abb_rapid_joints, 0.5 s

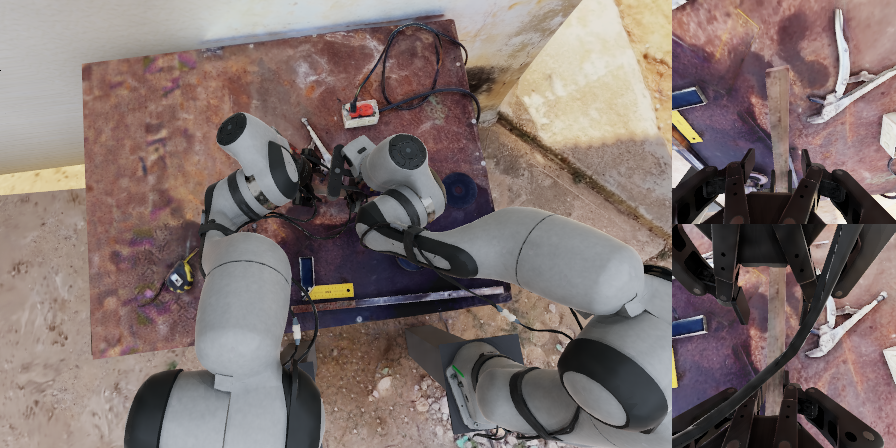R joints -20 17 47 -128 -2 149 -48, 509 9 133, 7 25 -96, 97 -26 0, 23. L joints -46 15 35 -120 -41 123 -59, 528 84 153, -11 -39 -92, 96 -29 1, 61. Camera 274 74 1086, 16 -2 -99, -13 -99 0
T_ROB_R: MoveAbsJ [-19.5,17.1,46.9,-128.3,-2.3,149.3,-48.0], vmax, fine, tool0;
T_ROB_R: g_MoveTo 23.4;
T_ROB_L: MoveAbsJ [-46.2,15.3,35.2,-120.2,-40.9,123.1,-59.4], vmax, fine, tool0;
T_ROB_L: g_MoveTo 61.1;

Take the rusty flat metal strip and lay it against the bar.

T_ROB_R: g_MoveTo 0.2;
T_ROB_L: MoveAbsJ [-46.6,17.0,34.2,-120.3,-42.2,124.9,-60.9], vmax, fine, tool0;
T_ROB_L: g_MoveTo 61.5;
